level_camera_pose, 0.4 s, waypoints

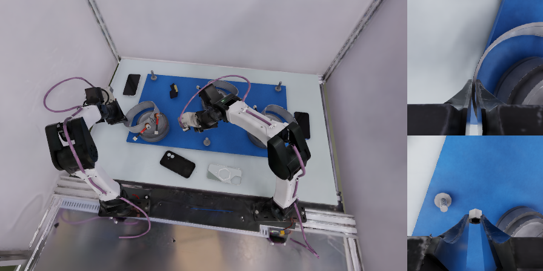R -13 812 477, -52 85 11, -31 -31 90, 15. L -382 881 557, 14 81 57, 93 -30 20, 5. Camera 937, -1 88 47, 100 1 0
R497703369448585511469469590015 L405720389514581557593470520005

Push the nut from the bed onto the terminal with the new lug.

R481697376430569519450435557000 L404720389514581557593470520000
